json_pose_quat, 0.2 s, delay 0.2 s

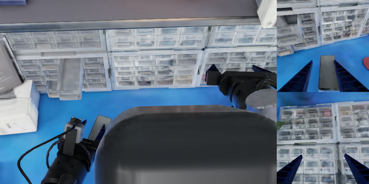R 508 -252 240, 83 -6 -56, 7 100 0, 103. L 424 125 111, 92 -30 -26, -31 -95 1, 53. Camera -24 21 944, 55 -2 -83, -4 -100 0
{"right": {"position": [0.508, -0.252, 0.240], "rotation": [0.468, 0.030, 0.883, -0.017], "gripper": 0.103}, "left": {"position": [0.424, 0.125, 0.111], "rotation": [0.099, 0.786, -0.122, 0.598], "gripper": 0.053}}

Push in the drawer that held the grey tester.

{"right": {"rotation": [0.468, 0.031, 0.883, -0.017]}, "left": {"position": [0.467, 0.187, 0.144], "rotation": [0.050, 0.791, -0.064, 0.607], "gripper": 0.000}}
